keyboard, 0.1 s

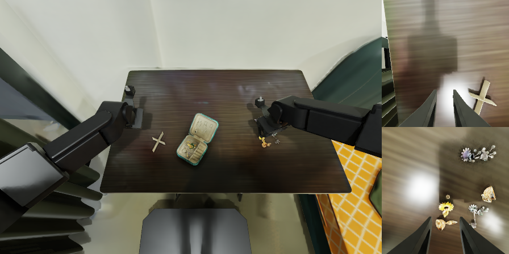R 293 593 312, 1 100 -1, 92 0 38, 37. L -208 549 337, 2 93 37, 100 0 -8, 21. Base. Camera 637, 0 87 50, 100 0 0

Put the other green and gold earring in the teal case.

R> a1 f4 s1 z2
